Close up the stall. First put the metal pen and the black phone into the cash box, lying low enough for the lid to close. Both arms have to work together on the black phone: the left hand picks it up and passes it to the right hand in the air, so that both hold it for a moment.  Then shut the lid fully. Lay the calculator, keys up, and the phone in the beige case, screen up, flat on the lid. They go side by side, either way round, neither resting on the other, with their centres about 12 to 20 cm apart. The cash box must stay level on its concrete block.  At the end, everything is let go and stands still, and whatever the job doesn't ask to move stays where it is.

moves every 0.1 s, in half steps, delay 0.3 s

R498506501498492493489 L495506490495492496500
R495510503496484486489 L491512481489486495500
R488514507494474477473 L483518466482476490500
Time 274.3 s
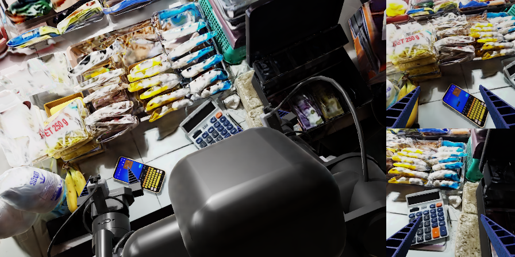C579 R541745303459561568586501552103e601678203 L440741265480556580597501523104e473680149

R486520506492464470479 L478524456477466485500e542508519
R483522507491460468469 L476526453479460485500e539512524
R489512507495476482479e517524562 L488512478490478493500e516508511
R492500506501494496489e503508518 L499502496e490502499
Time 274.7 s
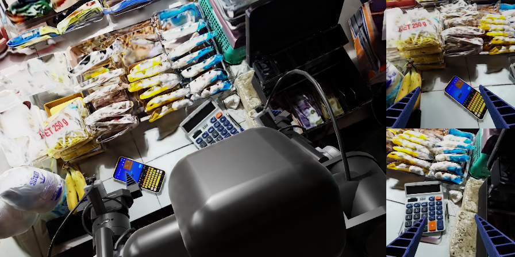C579 R540749303459570558577493563079e605681211 L437745259473565571593498536104e479681151

R496514501496484484500 L491512481491484495500
R494514500494482486482e507516546 L493514481491484495500e502510509
R494500507499492496482e502508521 L497502497499494498500e476504495
R499514502496484484490 L493514483493484496500
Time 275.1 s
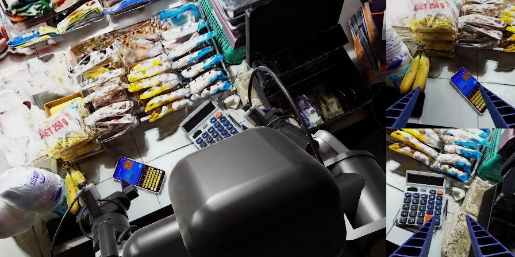C579 R539752304460578549565486575054e609685222 L435748254467573560586497551104e482682153

R499514504496484484500e503512545 L491514481493482496500e503510509
R492516506495476482500 L491522474492474493500e502514513
R496516499494482486485e499512546 L491516481493484496500e493510508
R494504505499494496485e497506518 L501506496497496497500e482506499
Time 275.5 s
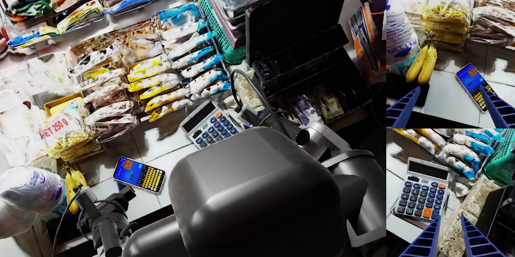C579 R538754304463583542554482582037e609688231 L433750250463576552579497561104e483684155

R496518499496484486491 L493516481495480496500
R498516501496484486500e494510542 L492516485497480497500e500510508
R496518505494476479500 L493526475493474494500e496514513
R498516499494482484488e489510543 L491516481494482498500e488512507
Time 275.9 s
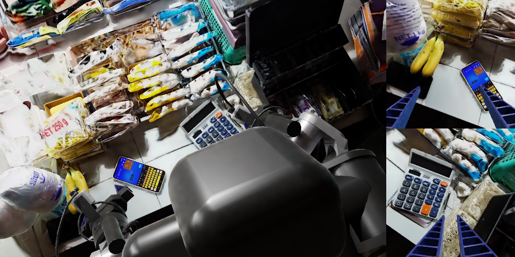C579 R538757304466587536543480588022e609691239 L431753246459580544571498570104e481686156

R494504505499494496488e495504515 L499506496e480506498
R501518498496484486493 L494518484496482499500
R500518500496484486500e487508536 L494518484496482499500e495510509
R499522504494476479500 L492528477495474496500e495514515
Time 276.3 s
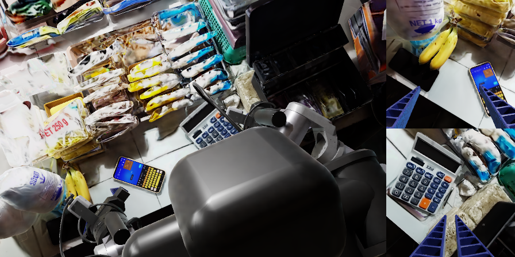C579 R537760305472591529530479593014e607693249 L430757243455582536560499580104e481688158

R501518498494482484500e483508537 L493518483496482499500e487512509
R496504505499494496500e492504514 L500508494498494499500e478506497
R502520499496484486500 L493518483498480499500
R502520499496484486500e483506530 L492518485500480500500e493510510
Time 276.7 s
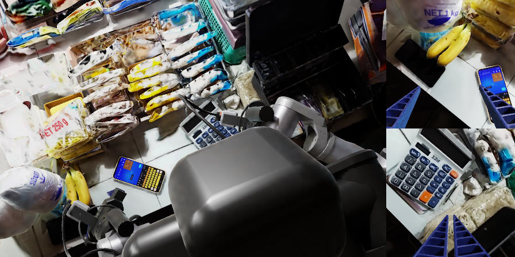C579 R537764304480595522515481597010e604694256 L428761239451583526547500588104e480690160

R498526501494478479500 L492528479498472499500e493514515
R501518498494482484489e478504533 L492518485498482501500e484512510
R500526500493476481489 L495526482499474502500
R507522498494482486500e482502526 L494518484499480502500e491510510
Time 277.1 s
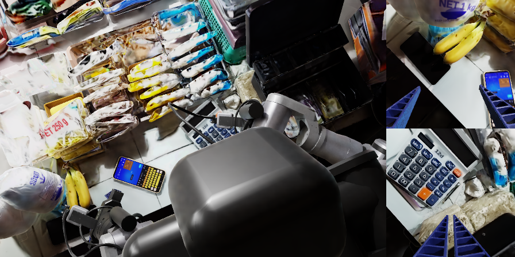C579 R538767304487597518503482598010e601695262 L427764236448584519535500594104e478692161

R504528501494478479500 L496530478498474501500e487514515
R509538498492470472500 L489534476501464504500
R502526499494482484500e474500530 L498526487501478502500e493512515
R506524500494482484500 L494524484499478504500e483512514
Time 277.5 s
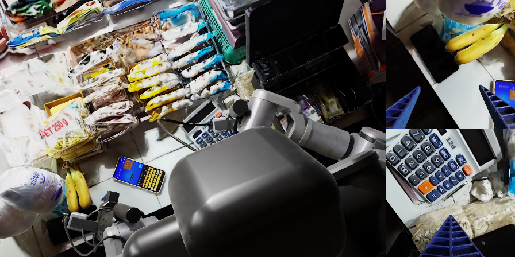C579 R539773304499599511483489598000e595696269 L424769231444583508515501599104e477695165

R508524500494480484500 L494522484499478504500
R504522499496484486500 L498520487501480502500
R502512499498492491500 L496510493501490502500e482506505
L498504499e477504499
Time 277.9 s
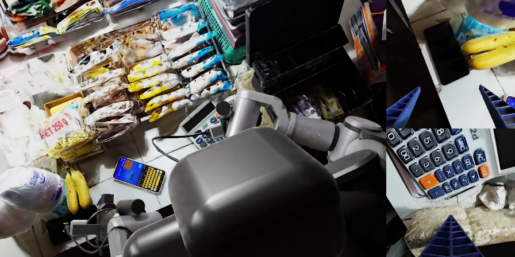C579 R540778304509599508469495595000e589697274 L424774228442581499498501600104e475697168

hold
hold
hold
hold
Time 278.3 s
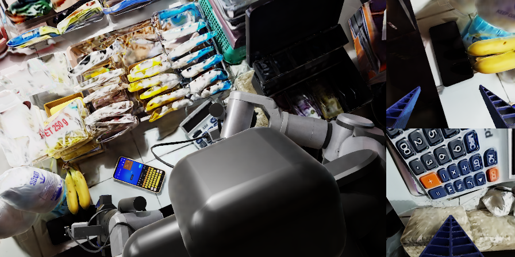C579 R541780304514599508464498593000e586697276 L423775227441581495492500600104e474698169

R501512498 L493524504500502508500
R501524498 L484546510499506518500
R501530496 L479556508496506520500e464520529
R502532494 L475554507496502520500e452524534
R502530494 L465540504495500515500
R502528494 L470534502497498510500
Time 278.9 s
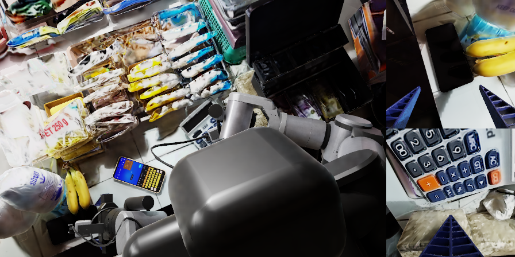C579 R540783304514599508464497593000e586698276 L421781228434575496493499600104e473700172

R503520497 L477518499
R503512497e503496505 L492508500e458502506
R498506491499502502500 L501502490501500498500e452496492
R495502490 L503498482
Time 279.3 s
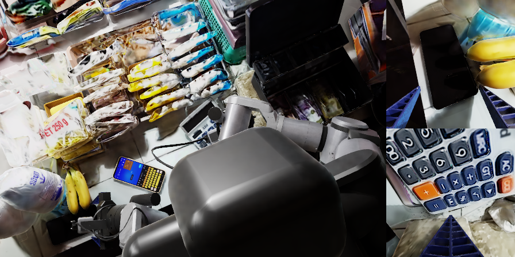C579 R540788303514599508464498593000e584699275 L415789229427568494493500600104e466703177

R489500474498508506500 L511500476499502496494
R485500460497516510500 L511500472499500496494
R480500448494522513500 L509500471499500496493e480488477
R474500442495526515500 L511500472499500496495e477488480
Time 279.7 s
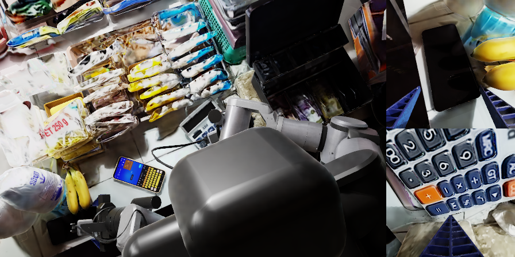C579 R540789302513599508466497594000e585699274 L415790226428569495493500600103e460703176

R470500439495528515500 L505498485
R468500438494528513500 L504500495
R465498443495528509500
R462498445496528505500
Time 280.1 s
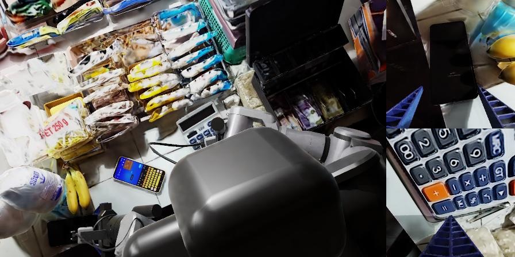C579 R536790291506600503482498598000e586701268 L416790221430571494493501600095e458701172

R459498448499528504500 Le483498501
R457498449499526502500 Le480498502
R452500450498526501500
R453500455498528501500
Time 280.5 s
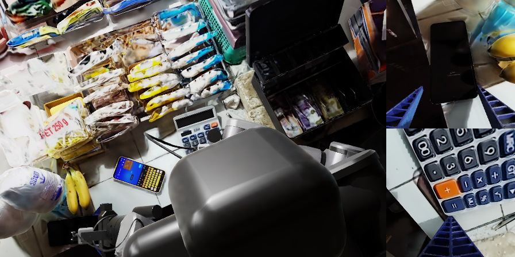C579 R529789280501600501504499600000e583704260 L417790221430571494493501600095e457700172

R453500461499526502500
R452500465500524500500e463506499
R458502473500520500500e467502513
R462500482500516500500
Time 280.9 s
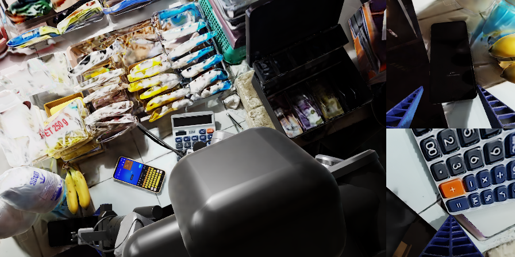C579 R519789271500600500524500597000e575706254 L417790221430571494493501600094e456700172

R488478490500512500500
R513458498502506499500 Le484500504
R534450533504508499514e535492536 Le484500504
R541450565504510499508e539488558
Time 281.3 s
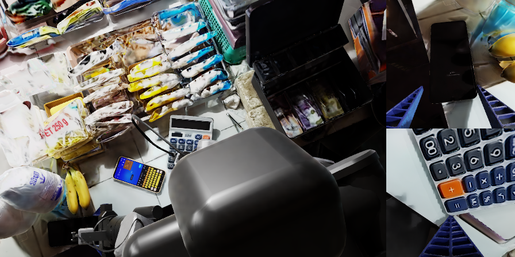C579 R512789266501600500537500593000e570707254 L417790221430571494493501600094e455700172

R541456600507510498508
R537462607507512498500
R541476615507512498507
R541486613505510497505e522476565
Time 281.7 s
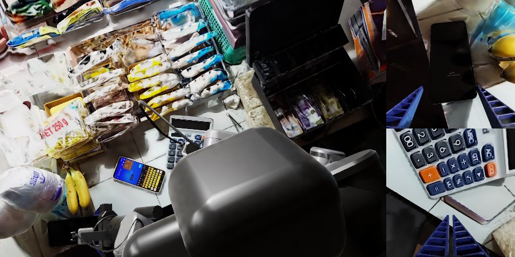C579 R519779274502600502543497590008e575705260 L417790221430571494493501600094e454700173

R542500611506512495500e518474566
R538508610507512496500
R532514581503508497500
R526514560502506499500
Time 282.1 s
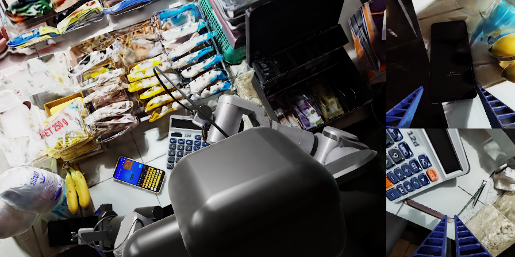C579 R527775296505600506549493587014e579702270 L417790221430571494493501600094e454700173

R512508531
R505502510
hold
hold
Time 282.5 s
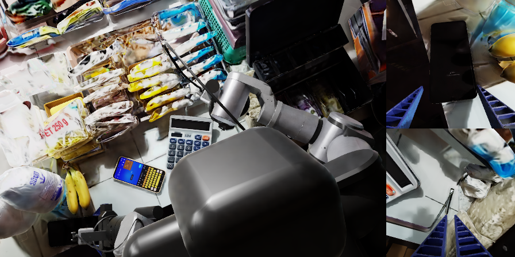C579 R533778311507599508553489584014e580699277 L417790221430571494493501600094e453700173

R498518499 L493500502502498501500
R498538499 L486500504
R501546498 L481500501
R503546497496500499500 L480502496
R501540496 L489502497
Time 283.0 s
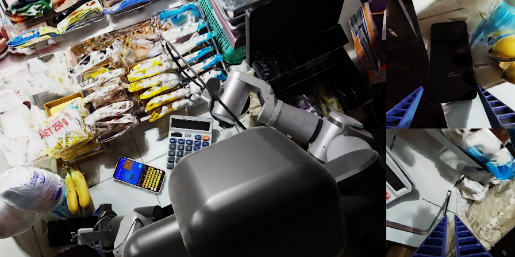C579 R533780312506599509554489584014e579699277 L416790221430571494492500600094e453700173

R501534498 L497500497
R500520500
R502510501
R498504501502500501485 L501500498498500501460
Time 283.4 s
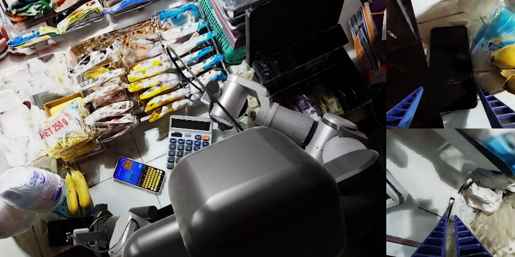C579 R533789312507600507554491584014e577700277 L413790221430571494492500600094e452700173

R500502500500500500485 L501500498498500501460
R501500498500500500493 L500502500500500500460
R501500498500500500493 L500502500500500500460
R501500498500500500493 L500502500500500500460
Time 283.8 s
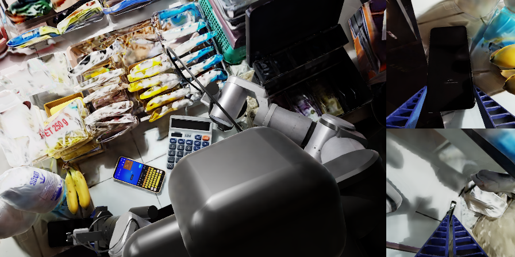C579 R533791312507599507554490584007e576700276 L413790221430571494492500600081e452700173

R497480495 L507482498
R494460492 L512462495
R490438493 L516436490
R490422491 L518422489
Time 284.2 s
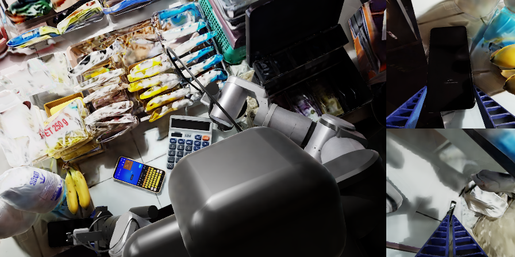C579 R533790312507599507554490584007e576700276 L414789221430571494492500600081e452700172

R489434495 L517436493
R490454497 L511454497
R496476501e507488519 L505476497
R497490503e507490517 L500492500e514498494
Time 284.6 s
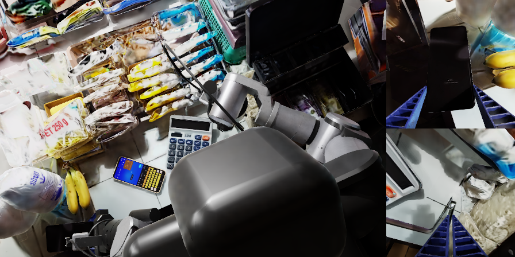C579 R531778309507599507554490584007e578699277 L417777219430571494492501600081e452697167

Le513500498
hold
L497498497
L496498499
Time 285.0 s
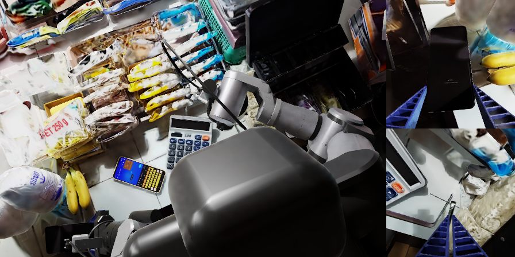C579 R531774309507599507554490584007e580698279 L418773218430571494492500600081e454695164

hold
hold
hold
hold
R503484489503508505493 L508490488501508498490
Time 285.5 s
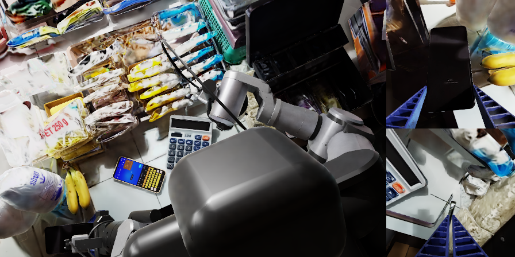C579 R530773309507599507554490584007e581698278 L418773218430571494492500600081e453693162

R507470477503516509493 L516480475500518494490
R515446458506526514493 L527470466497530491490
R517426449509534519493e571488467 L533464468499538489490
R528420448510538522493e582480464 L536466477499542489490
R538420451510538522493 L538470486498544491490
R565436472509542517493 L539476503498544491490e469438470
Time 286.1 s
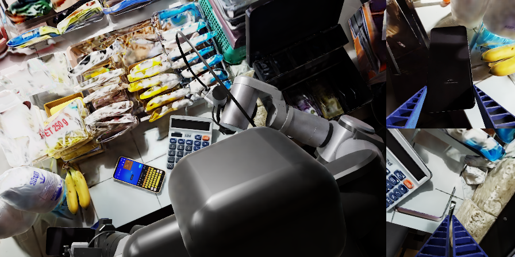C579 R532765303500599511567492574007e587698274 L421768214432573505508501600081e450686156

R587450495507544512493 L539480510498544493490e473448479
R608476524502540507493e600424465 L535482523499544496490
R616498545499536502493e592414480 L536486527497544495490
R615520554497534495493 L536488540499544496490
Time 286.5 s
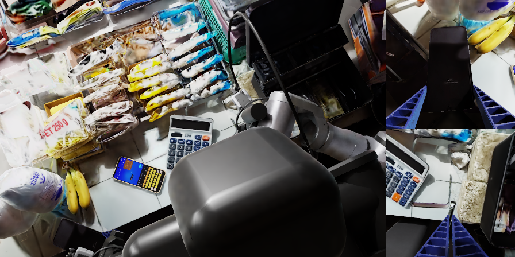C579 R542750296491598519587499550007e604692264 L428762213441577524539501592081e441672148

R605536548495532496493 L536488548501544498490
R572554530493524496493 L534490554501544498490
R549566517491520495493 L535492558501544498490
R518566503490512497493 L534494560502544499490
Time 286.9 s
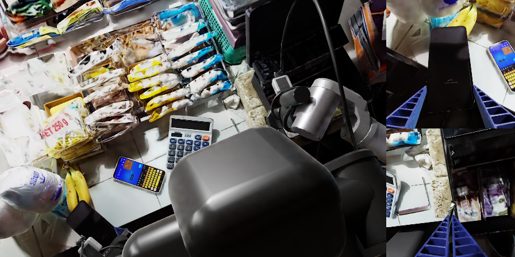C579 R563751304493598520596501527007e619680258 L435759219453579540567501575081e433667148

R508560500492510498493 L534494560502544499490
R502538499496504499493 L535494558501544498490
R504518499 L536492561501544498490e463502533
R502504501500500500514 L538492562502546499490e466504536
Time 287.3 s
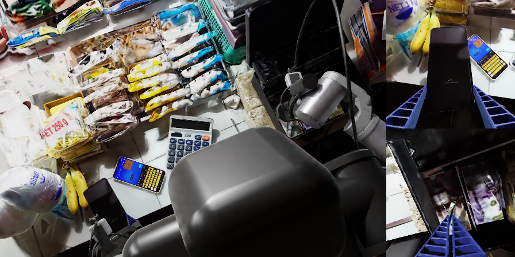C579 R572763307498599515599500515007e618681257 L441758231469579553587501549081e425667153

R500502500500500500513 L536490561502544499490
R500498500498500499510 L540490562502544501490
L546490564504544501490
R502482501503510503500 L552490564504544501490
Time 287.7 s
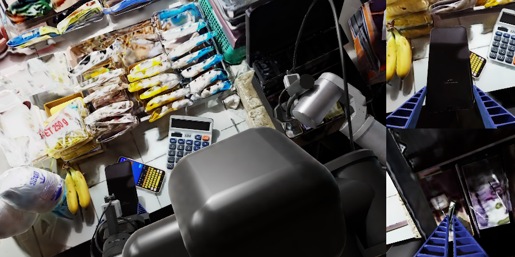C579 R572766307498599514599500514017e617683257 L449757244491579560599501514081e416668162

R504466501504518507500 L552490562504544501490
R498448499505530512510 L560490566506544502490
R494436500507540512510 L563490567507544504490
R480440498506544516517 L580490568509544505490
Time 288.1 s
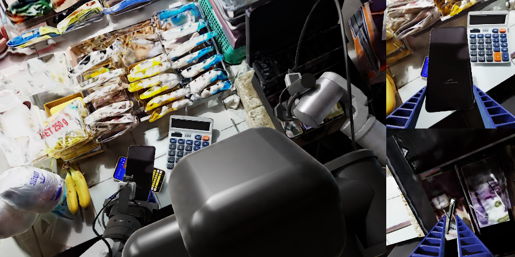C579 R571764307497599515600502509018e617682256 L458756255507578562599502486081e410671173

R471446500503544518513 L586488568511544505490e509548574
R462458501499544518521 L596488564513540506490e522554571
R456464501499544518515 L597488565515536507490
R447472503497544518524 L604490558513534506490
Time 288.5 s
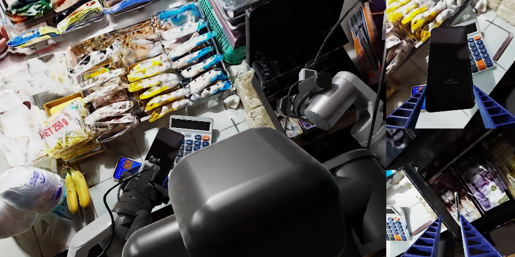C579 R568752307492598520597512480036e618682250 L472754268524576560589508455081e408678189

R443476502494542519517e481518515 L602490558515532507490
R441480503494542519526e484514518 L604490556515532507490
R442482499492540519518 L600492555514532508490
R444484498493536517522 L586492549513528506490e547524566
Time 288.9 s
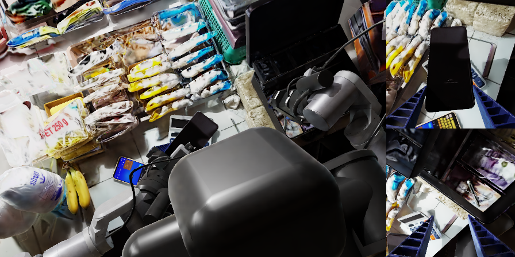C579 R558745307486597521583523449064e612688249 L492752281536572560574518435081e415688205

R450486500495534515514 L571494540509524505490e543516553
R465490500497524511512e502498515 L548496527506516502490
R477494499496514507505e519484520 L534494521506510502490
R492498500 L517500507
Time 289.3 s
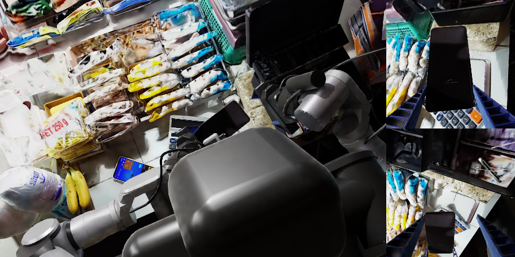C579 R547742307480596522560530426094e608692252 L511751291544568558557528423081e424694220

L510498501
L503500497
L505498497
L504498499
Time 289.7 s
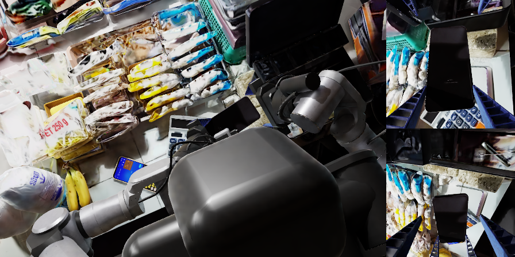C579 R543740307477595522552531420101e608692254 L516750295547567557552532421081e428695225

L504498499
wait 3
R485514493
R471526487
R457538483500498500500
R452546486e482512503
R461544490e488508505
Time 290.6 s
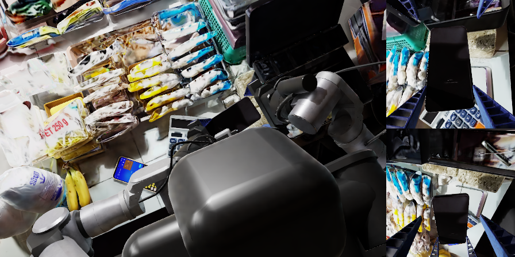C579 R540743306478595522552530420101e606693254 L517750295547567557552531420081e428695225

R476540495
R487524500500500500494
R494512500500498500494
R497502503502498501460
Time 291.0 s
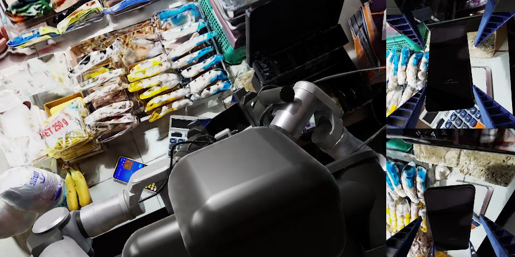C579 R533751305478595522552530420101e603695254 L517750295547567557552531420081e428695225

R499500502502500501460
R500500500500500500460
R500500500500500500460
R500500500500500500460
